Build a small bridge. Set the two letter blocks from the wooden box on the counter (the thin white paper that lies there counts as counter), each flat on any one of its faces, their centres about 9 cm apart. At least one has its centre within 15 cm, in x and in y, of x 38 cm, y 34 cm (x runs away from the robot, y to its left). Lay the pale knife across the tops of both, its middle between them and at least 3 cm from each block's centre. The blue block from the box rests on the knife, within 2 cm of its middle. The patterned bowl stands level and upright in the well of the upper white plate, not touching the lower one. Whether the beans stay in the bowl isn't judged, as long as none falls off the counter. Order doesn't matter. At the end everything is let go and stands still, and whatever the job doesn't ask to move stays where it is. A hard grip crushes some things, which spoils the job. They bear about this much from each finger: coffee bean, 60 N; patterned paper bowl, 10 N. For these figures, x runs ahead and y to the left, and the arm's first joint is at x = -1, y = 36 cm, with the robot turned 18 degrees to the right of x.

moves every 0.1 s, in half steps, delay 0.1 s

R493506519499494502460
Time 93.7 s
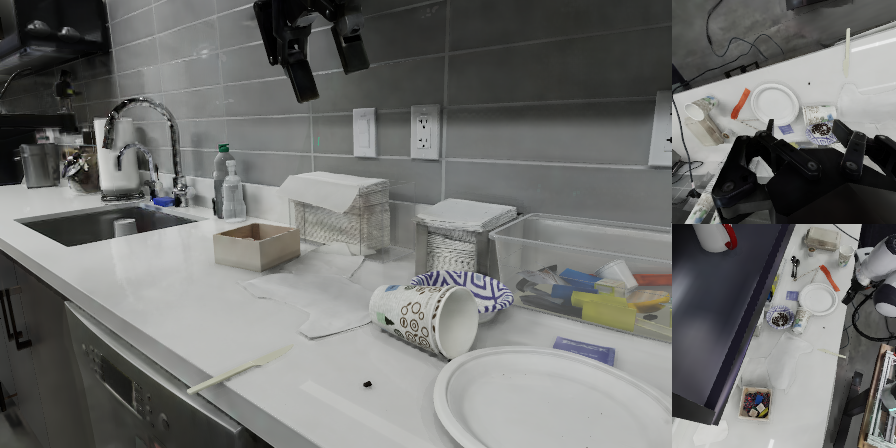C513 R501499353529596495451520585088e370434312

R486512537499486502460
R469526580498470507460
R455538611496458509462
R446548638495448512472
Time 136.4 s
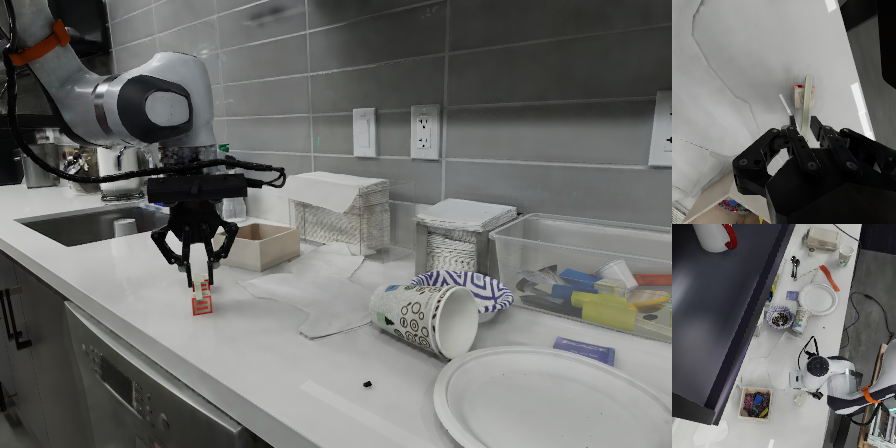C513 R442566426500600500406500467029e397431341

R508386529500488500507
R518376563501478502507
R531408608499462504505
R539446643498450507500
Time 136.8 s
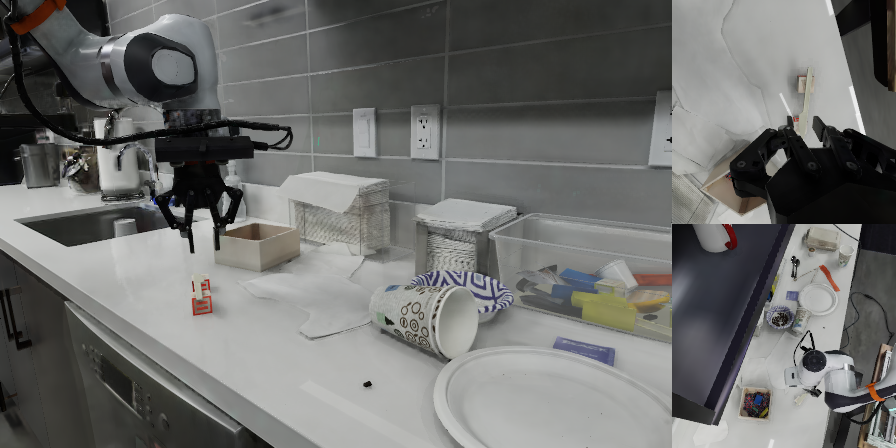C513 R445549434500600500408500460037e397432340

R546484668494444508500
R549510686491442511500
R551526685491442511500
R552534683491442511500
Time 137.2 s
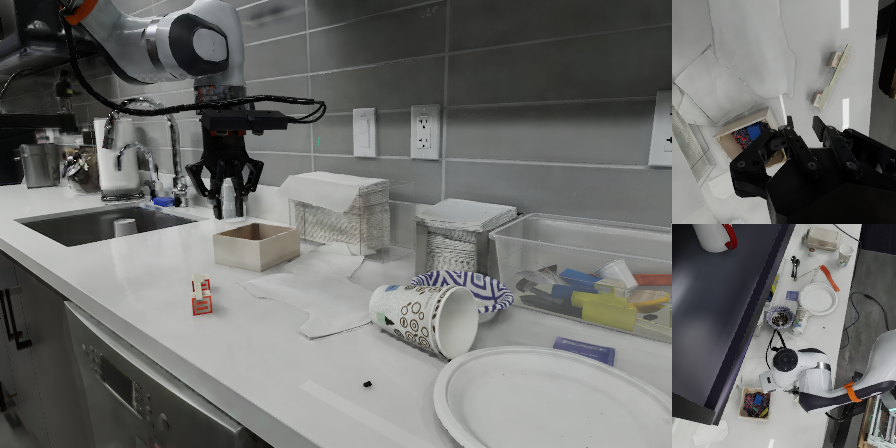C513 R451545456498600498423497437037e404437355

R546542655494458508500
R540548632495474505500
R527544594497486503500
R517538568499492502500
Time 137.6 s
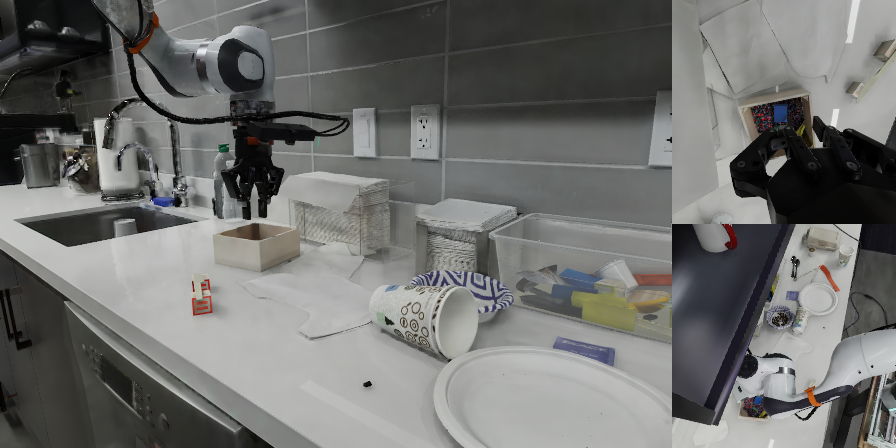C513 R458551475496600495433494426037e413448372

R506520542499494502500
R499506525499494502500
R496498514499494502500
R492494509498494501500
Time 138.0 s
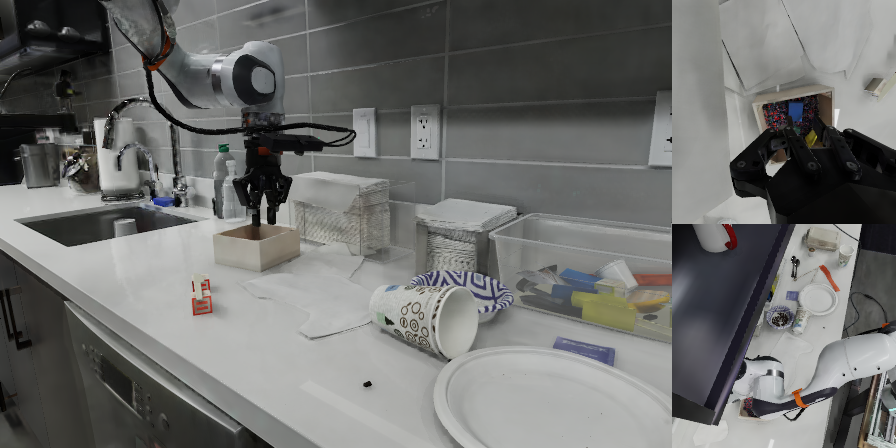C513 R460554480496600495434493426037e416454378

R491496507500494500500
R491498505
R493502504
R496502501
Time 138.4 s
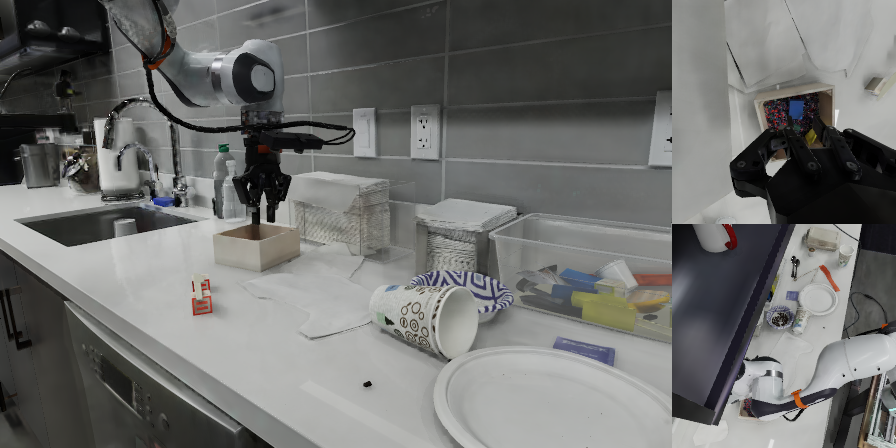C513 R459554481496600495435494424037e416454378

hold
hold
hold
hold
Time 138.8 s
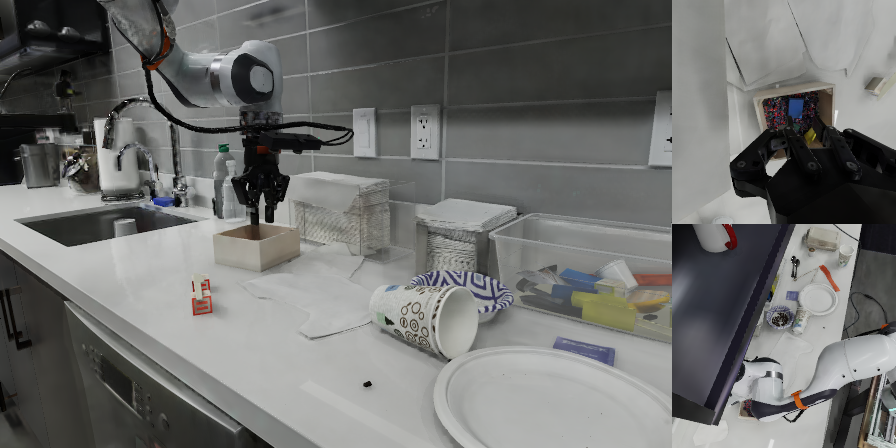C513 R458554481496600495436493424037e416454379

R502514501500506500500
R504528501500510500500
R502540501500510500500
R501548504500510500500
R500550506502508499500
R498550507504508499500
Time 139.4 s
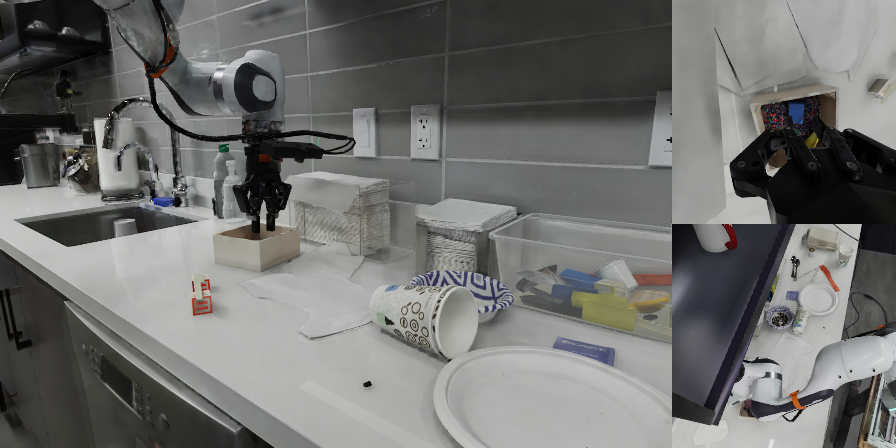C513 R459560480495600493435491425037e416456380

R498544507504506499500
R497538503504506499500
R496532501504506499500
R496528501504506499500
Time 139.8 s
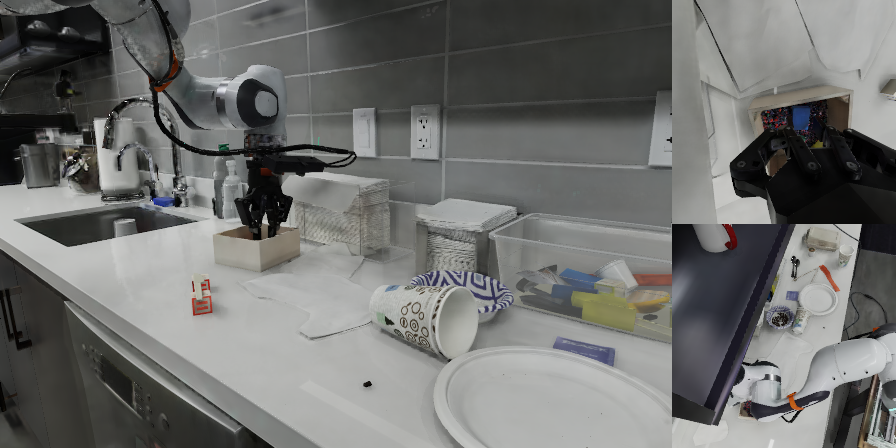C513 R459566481495600493435491425037e417458382

R496526499504506499500
R493526498504506499500
R495520497504506499500
R495512497504506499500
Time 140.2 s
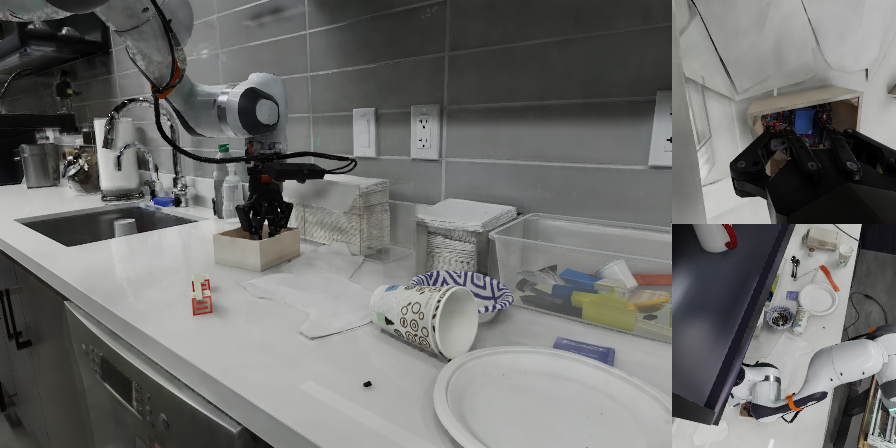C513 R459569481494600493435491425037e418460383

R495506497504506499500
R495504497504506499500
R495504497504506499500
R495504497504506499500
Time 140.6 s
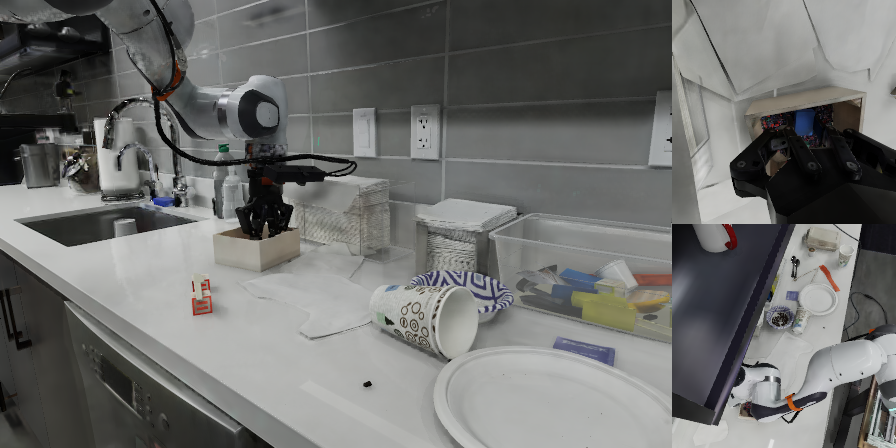C513 R459570481495600493434491425037e418460383

R495502495504506499500
R495500495
R494494493
R495492495
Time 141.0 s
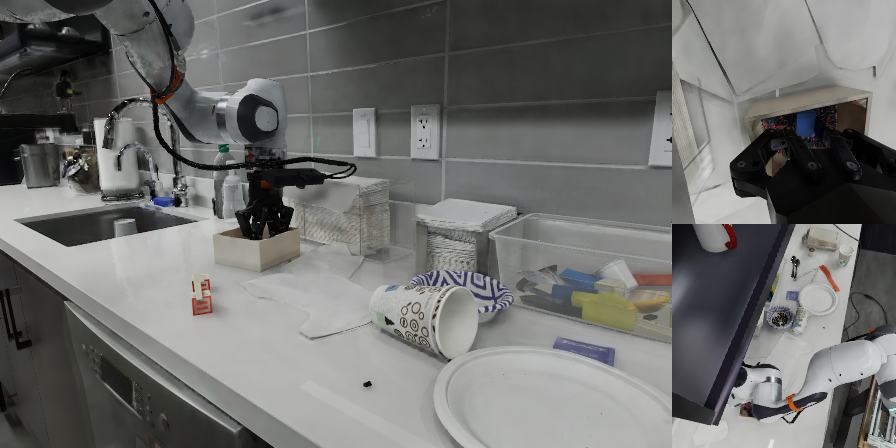C513 R459571481495600495433493426037e418459383

R495490495
R496494499
hold
hold
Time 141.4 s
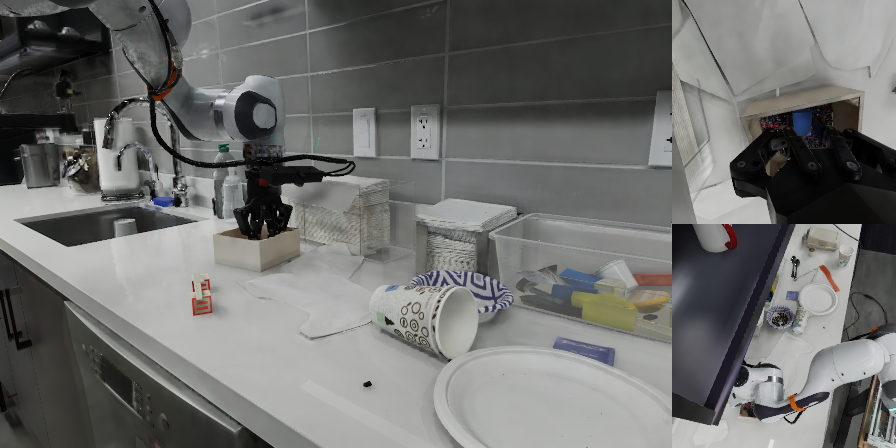C513 R458570480495600495432493427037e417458382

hold
hold
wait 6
R501502502500500500463
R502502501500500500463
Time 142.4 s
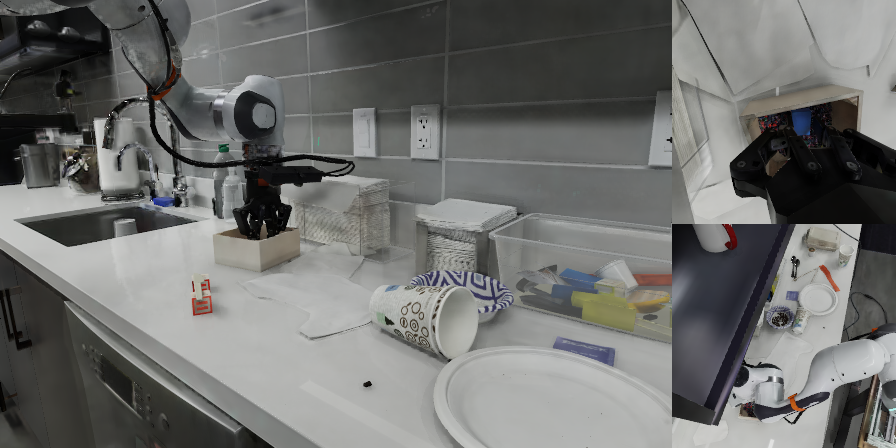C513 R458570480495600495432493427033e417458382

R502502501500500500466
R502502501500500500472
R502502501500500500472
R502502501500500500472
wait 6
R503492503
R503480503
R503470503
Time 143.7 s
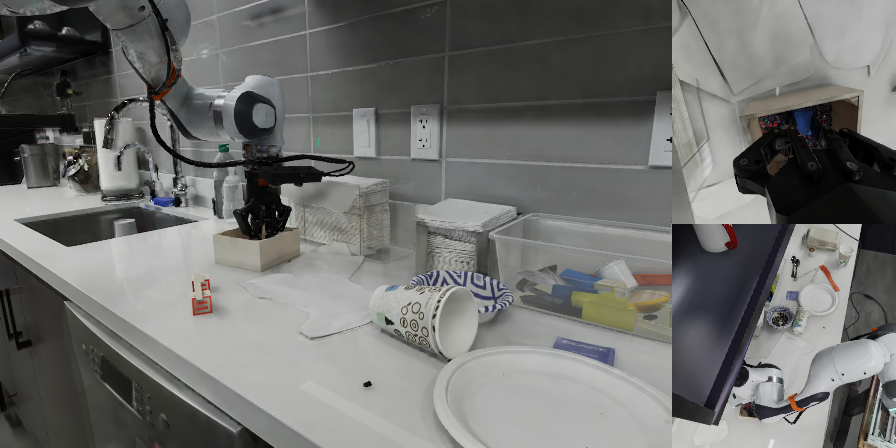C513 R458570481495600495432493427028e417458382

R502460501
R502442499
R501424496
R495386483
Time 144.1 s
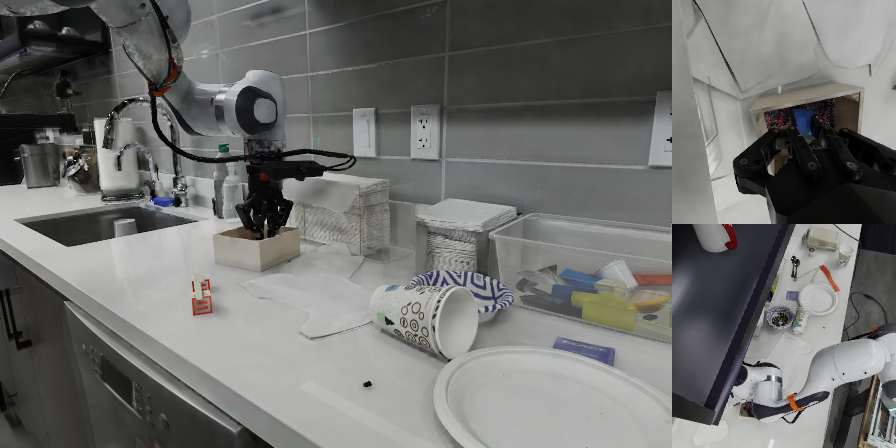C513 R460566483496600496432494427028e417457381

R492356473
R472378423496516501490
R453412378496530501490
R435458338497540503490
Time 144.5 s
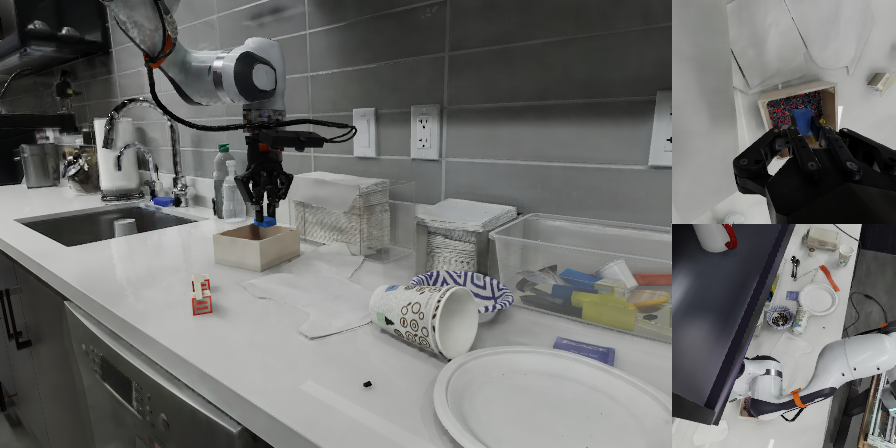C513 R459550479496600497428495431028e414451375

R425488311496544501490
R422502300498546501490
R421506296499548498490
R423510302501546498490
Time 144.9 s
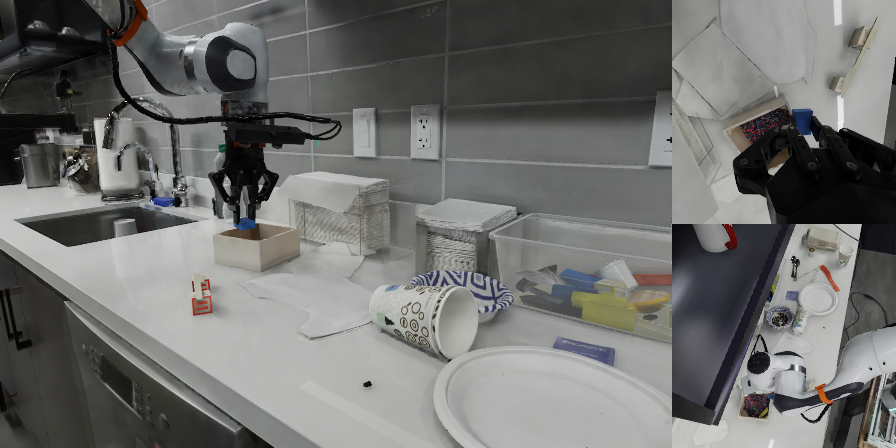C513 R451551458493600496415492448028e407440360

R427514311501544498490
R440530342501530498490
R453542372503518497490
R467546407503510497490
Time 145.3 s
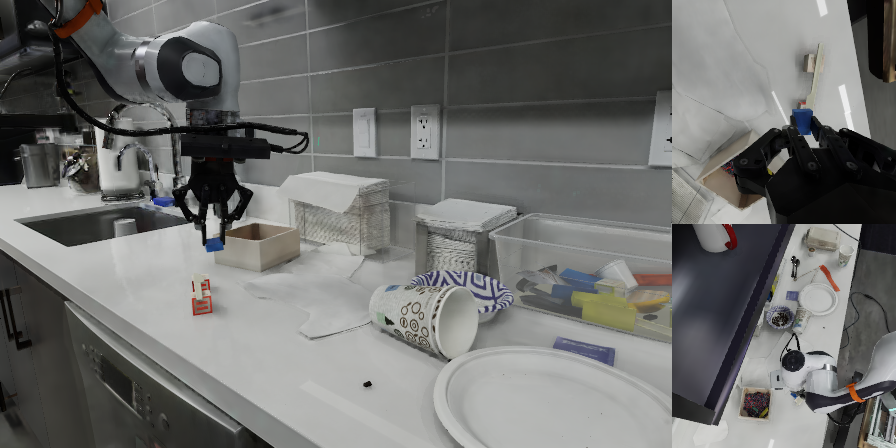C513 R443556437493600496408492463028e400433347

R477544434502506499490
R485532456
R492522471
R495510481
